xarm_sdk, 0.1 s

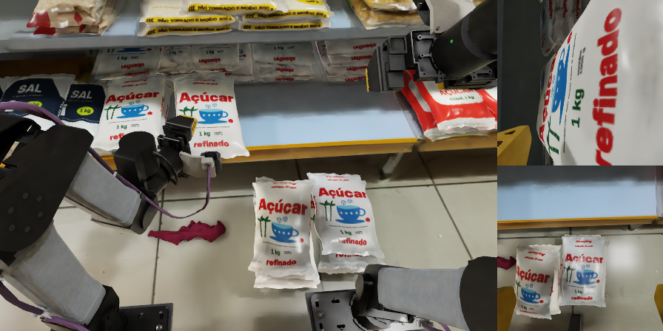R 271 -272 309, 46 1 -89, -1 -100 -1, 93. L 370 81 84, 84 -48 -26, -30 -2 -95, 67. Camera -49 -7 603, 54 -4 -84, -7 -100 1
right.set_servo_cartesian([271.2, -272.2, 308.6, -179.2, -27.4, -0.9])
right.set_gripper_position(850)
left.set_servo_cartesian([369.7, 80.6, 84.4, -105.2, -9.2, -117.5])
left.set_gripper_position(614)

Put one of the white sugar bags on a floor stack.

left.set_servo_cartesian([369.7, 80.6, 84.4, -105.3, -9.2, -117.3])
left.set_gripper_position(582)
